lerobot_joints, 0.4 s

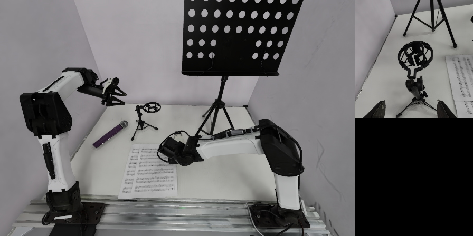R joints 71 117 82 -32 33 56, 241 6 79, 62 13 -78, -15 99 5, 39. L joints 6 121 119 -75 63 89, 452 296 262, 19 -87 -46, -97 -10 -20, 61. Camera -169 14 676, 76 -1 -66, 1 -100 2
{"right_j1.pos": 70.5, "right_j2.pos": 117.1, "right_j3.pos": 82.5, "right_j4.pos": -31.7, "right_j5.pos": 32.9, "right_j6.pos": 56.1, "right_grip.pos": 41, "left_j1.pos": 6.2, "left_j2.pos": 121.4, "left_j3.pos": 119.3, "left_j4.pos": -74.8, "left_j5.pos": 63.0, "left_j6.pos": 88.9, "left_grip.pos": 65}

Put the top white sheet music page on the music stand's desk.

{"right_j1.pos": 71.7, "right_j2.pos": 121.5, "right_j3.pos": 86.1, "right_j4.pos": -40.5, "right_j5.pos": 35.9, "right_j6.pos": 66.6, "right_grip.pos": 40, "left_j1.pos": 6.0, "left_j2.pos": 129.2, "left_j3.pos": 127.1, "left_j4.pos": -84.2, "left_j5.pos": 60.1, "left_j6.pos": 85.5, "left_grip.pos": 66}
